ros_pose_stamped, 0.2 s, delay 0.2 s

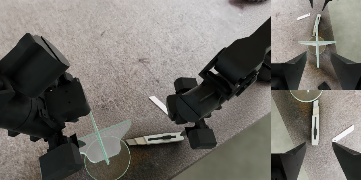R -29 -60 86, 12 28 -95, 93 -37 1, 59. L 15 191 242, -7 -40 -92, -99 15 1, 51. Camera -185 172 664, 46 -26 -85, -49 -87 0
right_pose: {position: {x: -0.0291, y: -0.0601, z: 0.0863}, orientation: {x: -0.817, y: -0.555, z: -0.130, w: 0.081}}
right_gripper: {position: 0.0587}
left_pose: {position: {x: 0.0146, y: 0.1906, z: 0.2420}, orientation: {x: 0.640, y: -0.740, z: 0.131, w: 0.157}}
left_gripper: {position: 0.0509}

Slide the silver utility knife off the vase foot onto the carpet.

finished: true
